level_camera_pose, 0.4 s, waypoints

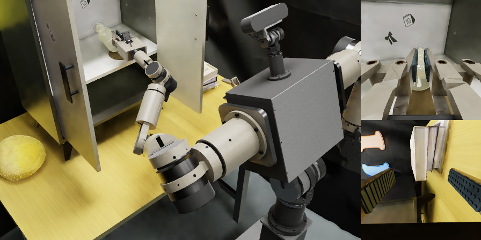R 185 1128 1534, -65 17 74, 12 98 -13, 76. L -246 847 1501, -51 5 86, 86 0 51, 9. Base. Camera 1248, 0 65 76, 100 0 0
R546782634435517574512598487076 L438712625449505586586500551009 B500500500

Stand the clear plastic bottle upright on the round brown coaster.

R546782634435517574511599487076 L438712625450505586586500550075
